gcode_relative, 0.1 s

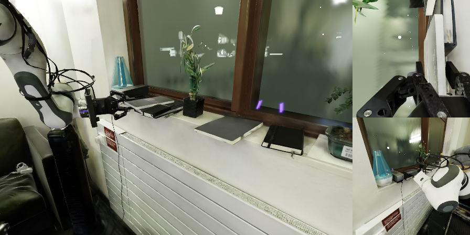R 670 219 31, 79 -61 2, 2 -1 -100, 37. Camera 191 -484 264, 69 63 -35, 67 -74 -2

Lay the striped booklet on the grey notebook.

G91 G1 X0.3 Y0.3 Z-0.3 A0.1 B0.1 C0.1 S0.3
